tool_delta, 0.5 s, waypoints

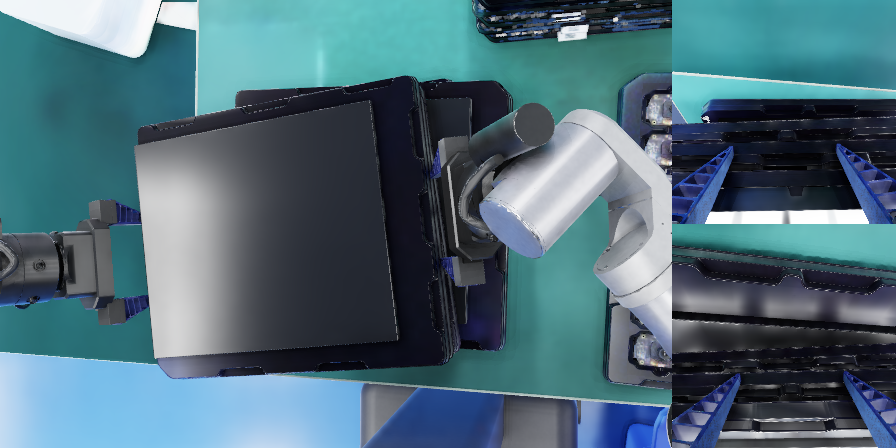R -130 817 31, -42 90 -5, 11 -1 -99, 103. L -542 814 -24, 39 92 4, -12 0 99, 103. Camera 924, -31 95 3, 95 31 0

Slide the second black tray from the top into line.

R492492498499497496500 L487495502498498497500
